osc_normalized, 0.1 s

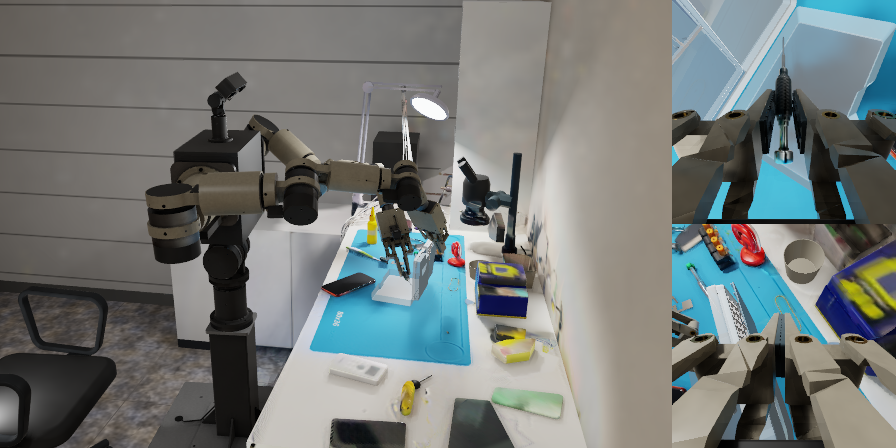R 635 -119 136, 34 47 -81, 81 -58 0, 0. L 537 -80 44, 28 -60 -75, -96 -23 -17, 14. Camera 518 -1775 800, -10 93 -34, 99 10 0

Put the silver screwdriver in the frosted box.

[0.000, 0.000, 0.000, 0.000, 0.000, 0.000, 1.00, -0.003, -0.010, -0.028, 0.000, 0.000, 0.000, 1.00]
